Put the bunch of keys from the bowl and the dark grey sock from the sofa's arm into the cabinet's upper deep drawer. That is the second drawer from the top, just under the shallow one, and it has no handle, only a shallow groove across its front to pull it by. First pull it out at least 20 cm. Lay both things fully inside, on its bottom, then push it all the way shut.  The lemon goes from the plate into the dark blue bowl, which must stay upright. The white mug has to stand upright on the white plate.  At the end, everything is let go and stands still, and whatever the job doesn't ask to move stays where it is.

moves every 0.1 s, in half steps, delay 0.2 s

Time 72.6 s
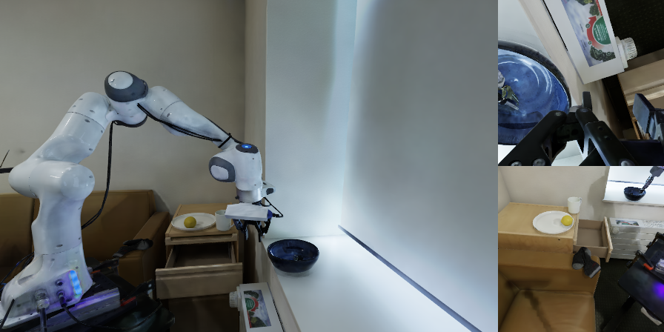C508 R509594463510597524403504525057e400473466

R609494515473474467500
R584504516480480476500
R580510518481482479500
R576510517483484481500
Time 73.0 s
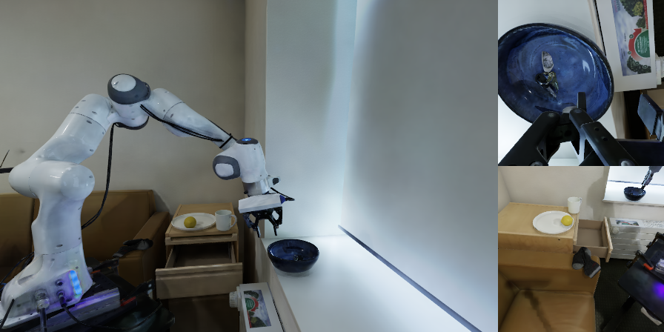C508 R521591462523596514403521513057e401476468

R576508521485484481500
R567506524489486484500
R560506527491488484500
R554504528494490487500
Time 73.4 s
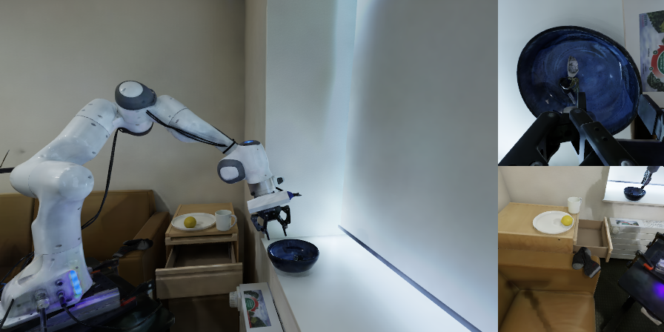C508 R529592460530595507405529505057e404481471

R550504529496490487500
R546502530498490489500
R543502532498492489500
R543502532498492489500
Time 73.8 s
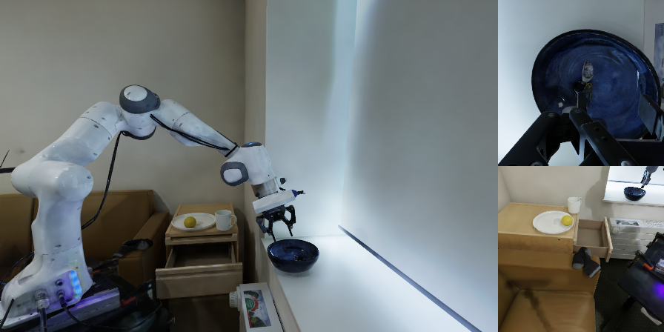C508 R533592460533594504406533500057e406484472

R543504534498492489500e517522505
R537504533500492490500e515520505
R529504531501494492500
R523502530501494494500
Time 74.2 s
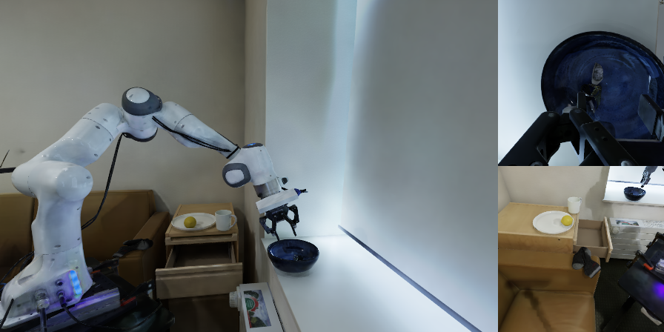C508 R537592460536593502407536498057e407485473

R521500532503496494500
R521500534503496496500
R521500534503496496500
R517502529
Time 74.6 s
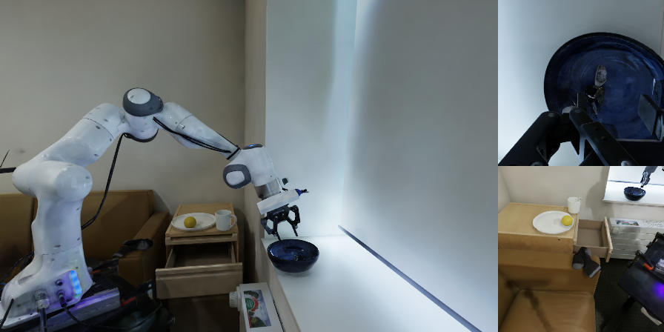C508 R537592460537593502407537497057e407486473

R511502518
R507502507
hold
hold
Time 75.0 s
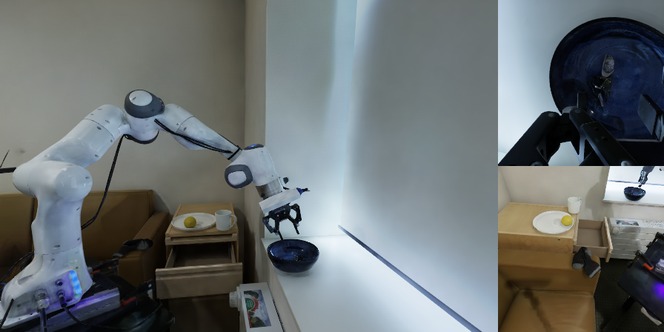C508 R539593464538592504408539496057e408487474

hold
hold
R496498501
R496498501
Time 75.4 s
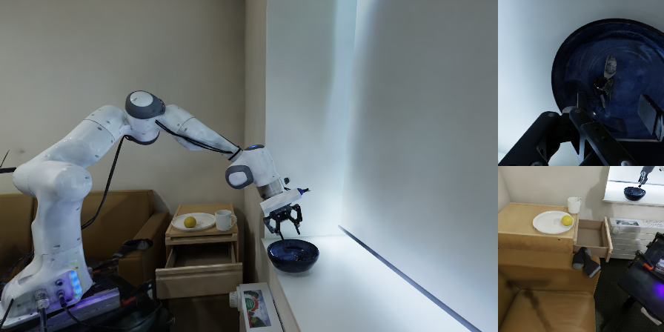C508 R540592464538592504408539496057e408488474

R496498501
R495498503
R496498501
R496498501
R496498501
R496498501
R496498501
R496498501
R496498501
R496498501
R496500501
R496500501
R496500501
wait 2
R507526505506506503500
R516552511509512506500
R528574515513518506500
R544588514515522509500
R555598509511520506500
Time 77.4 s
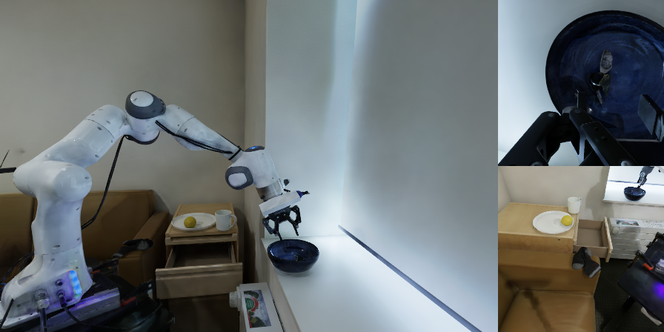C508 R539596466536593507407536500057e410489473

R562604507505516505500
R560598504502512502500
R554590505500510500500
R546572504498508500500
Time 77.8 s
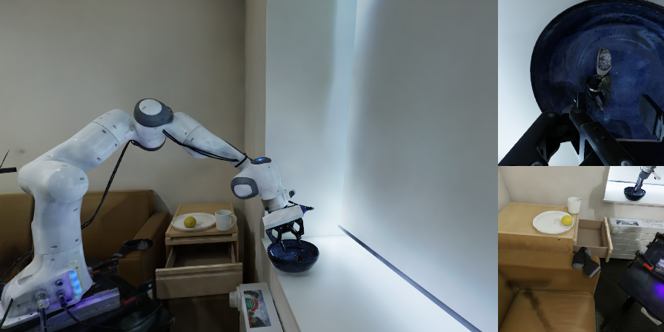C508 R543608468533594511406533508057e416496473

R540556503498508498500
R538544500498506498500e530548493
R535538500498506498500e528542491
R531532495498506498500
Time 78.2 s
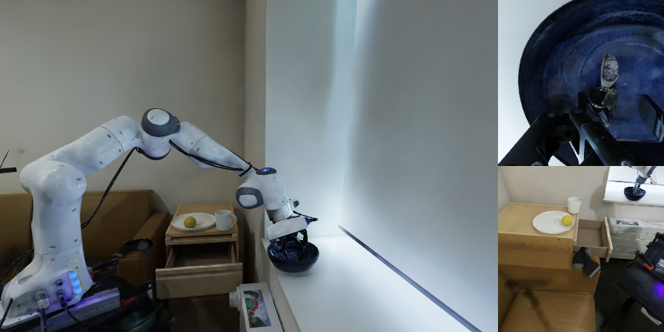C508 R546615469533594511406532508057e420502472

R528526491496508497500
R526522490496506497500
R524520492494506497500
R522520492494506497460
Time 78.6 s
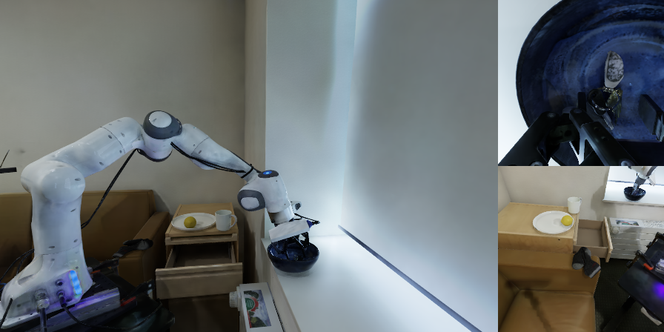C508 R547616469533594512406532509057e422504472

R520522489494506497460
R518522489494506499460
R514516492496504499460
R503514494498502502464
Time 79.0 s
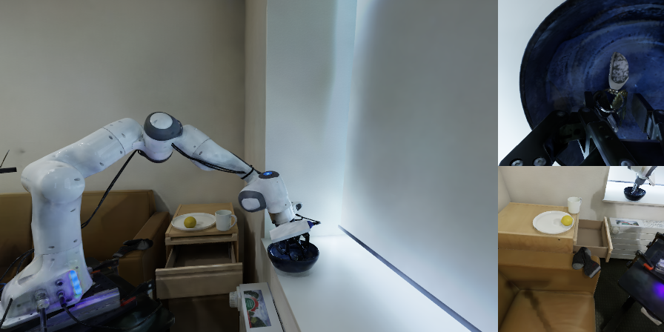C508 R549617469535593510406533510036e422505472

R495522493498502502469
R485496491497500504470
R476470488497500504470
R466444486
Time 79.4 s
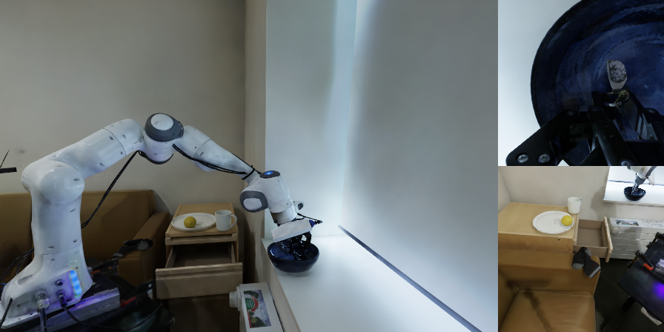C508 R550616469535593510407534511031e423505471

R456418484
R455424492
R456440498
R457460501505500505490
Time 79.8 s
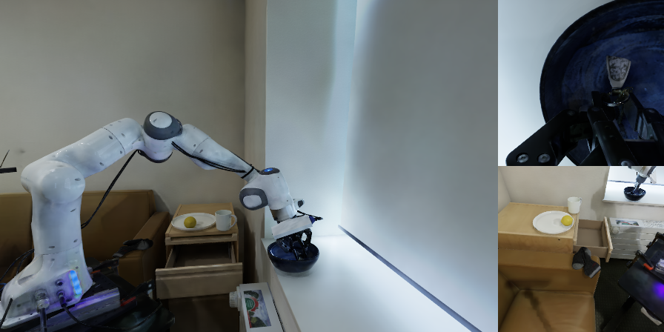C508 R550611467536593507407535510031e422503472

R462476498503500507490
R466480498
R470480499
R473480502
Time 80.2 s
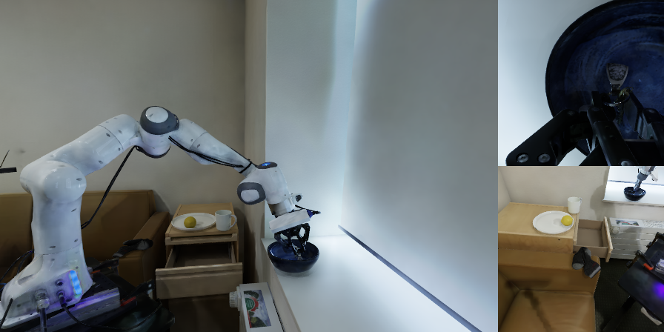C508 R548609467536593508407535511031e419499472

R480484501
R488490500
R494498497
hold
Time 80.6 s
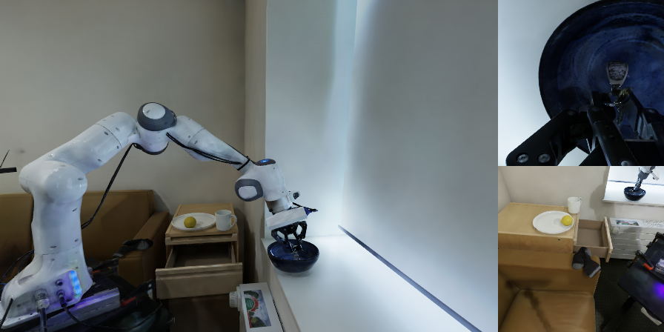C508 R545606467534594509406533511031e417497472

R504504499
R506504499
R508502501
R508502501
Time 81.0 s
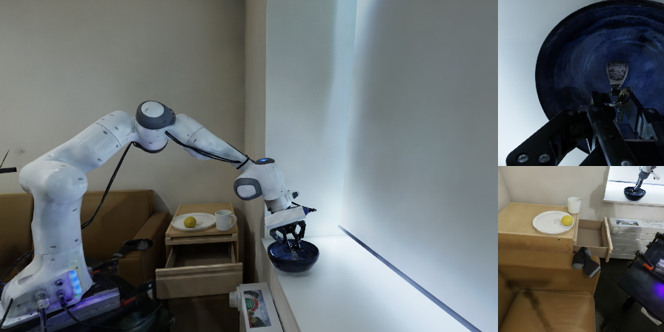C508 R544606467533594509406532511030e417496472

R508502501
R508502501
R508502501
R508502501
R506504501
R506504499
R504504499
R504504499
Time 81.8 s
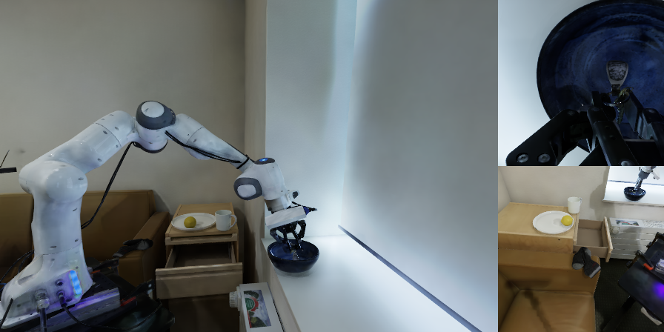C508 R544605467534594509406533511031e417496472

R505502497
R503500496
hold
hold
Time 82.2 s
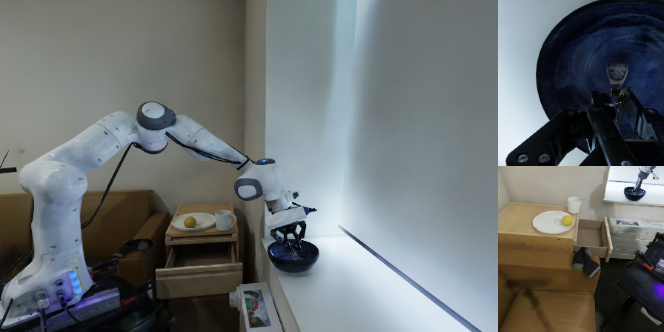C508 R545606467534594509406533510030e417496472

hold
hold
R498462500
R497422495
R478404510
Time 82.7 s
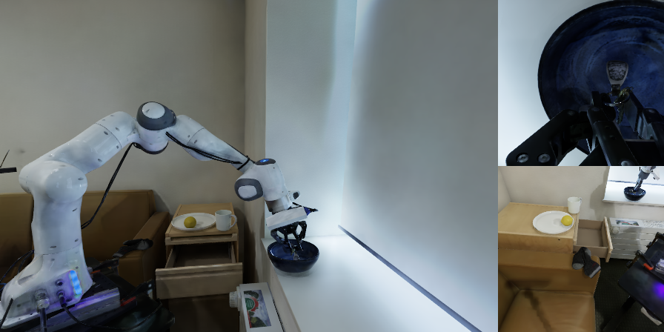C508 R545606467534594509406533510030e417496472

R454398533
R426426554504502503490
R404456565503504505490
R393482567503506505490e424432505
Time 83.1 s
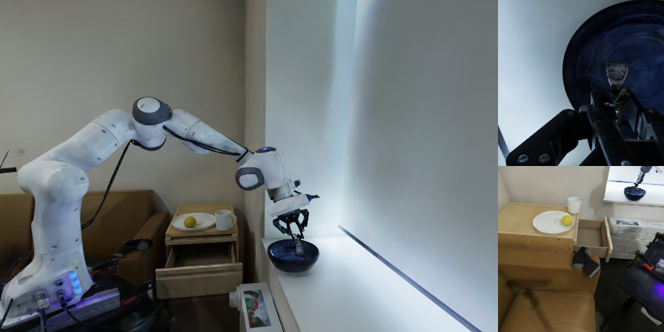C508 R546592469536593509407535508030e413491473

R394492563501506504490e426440504
R399494558502506502490
R401492558502506502490
R401494556502506502490
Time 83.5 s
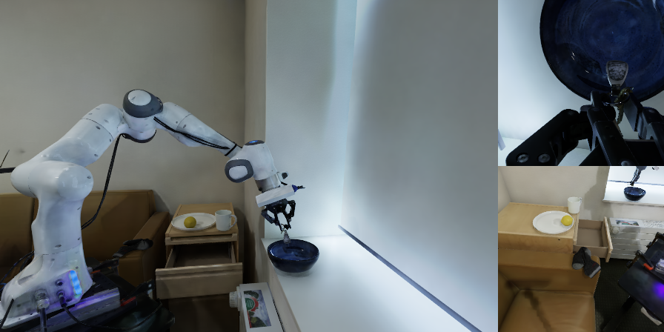C508 R534590481535593509406534508030e403485475

R403496554502506502490
R403502554501506504490
R406508553501508504490
R408514551501508506490
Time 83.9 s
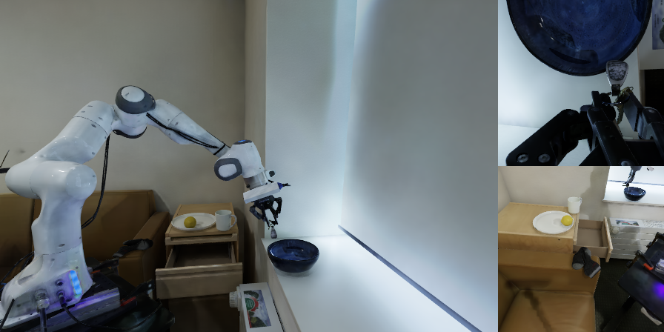C508 R523591492534594509406533509030e395482478

R410520550499508506490e454474498
R413526546499510508490e460480499
R417532547501510508490
R419540549501510508490
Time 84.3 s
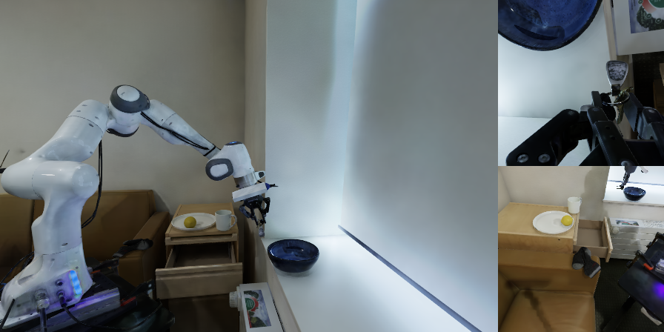C508 R512594501531595507405530510030e389481480

R421546547500510510490
R423552546498512510490
R428558542496512511490
R430564541496512511490
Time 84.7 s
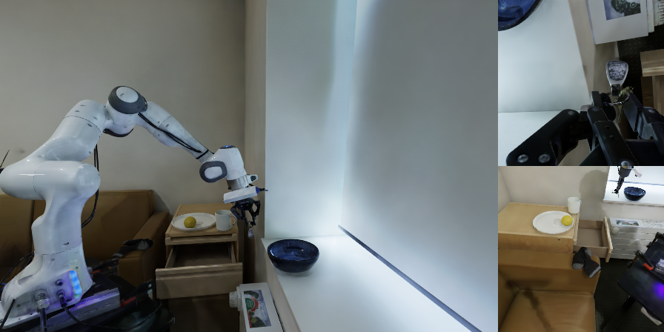C508 R502600510526596508404525513030e385482483

R432566541496512511490
R436566544496512511490
R439566546496512513490
R441566551496512513490e494532523
